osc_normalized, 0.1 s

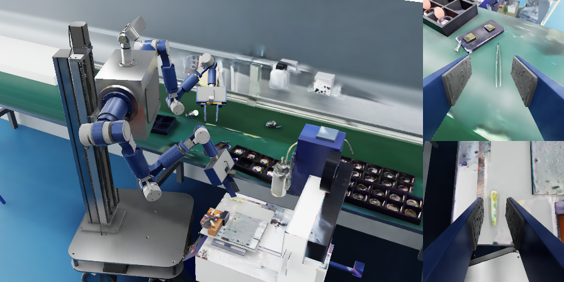R 445 -154 78, 48 -16 -86, -30 -95 1, 26. L 297 316 136, 6 -76 -64, -100 -8 0, 50. Camera 496 -1560 1296, -9 82 -56, 99 10 0

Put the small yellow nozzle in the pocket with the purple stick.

[0.003, 0.008, 0.003, -0.003, 0.001, 0.003, 0.37, 0.000, 0.000, 0.000, 0.000, 0.000, 0.000, -0.16]
